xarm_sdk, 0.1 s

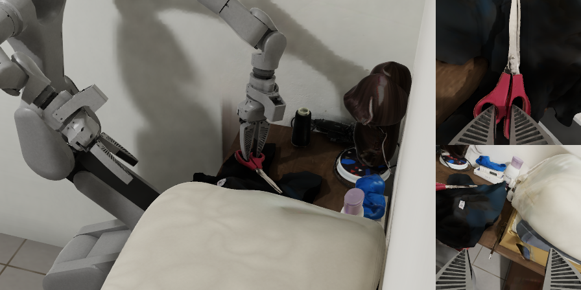R 369 -264 221, 76 1 -64, 32 -88 36, 119. L 562 87 59, -6 -18 -98, -65 -74 17, 21. Camera 971 -1390 1241, -26 76 -60, 95 32 0
right.set_servo_cartesian([368.6, -264.0, 220.9, 150.7, -42.4, 40.8])
right.set_gripper_position(841)
left.set_servo_cartesian([562.2, 87.3, 58.7, 170.2, -4.1, -40.9])
left.set_gripper_position(148)

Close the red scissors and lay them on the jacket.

left.set_servo_cartesian([562.1, 85.2, 53.8, 170.0, -4.2, -41.1])
left.set_gripper_position(97)
